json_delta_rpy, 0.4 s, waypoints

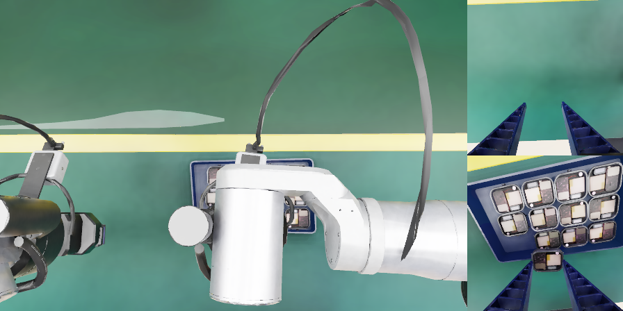R 252 -4 57, 0 0 -100, -13 -99 0, 44. L 250 250 88, 0 -1 -100, 0 -100 1, 53. Camera 300 5 709, 11 1 -99, 0 -100 -1

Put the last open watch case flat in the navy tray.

{"right": {"position": {"x": 11.2, "y": 27.3, "z": -2.4}, "rotation": {"roll": -0.1, "pitch": 0.0, "yaw": 3.9}, "grip": 0.30}, "left": {"position": {"x": -0.8, "y": 17.6, "z": 1.8}, "rotation": {"roll": 0.3, "pitch": 0.3, "yaw": -0.3}}}
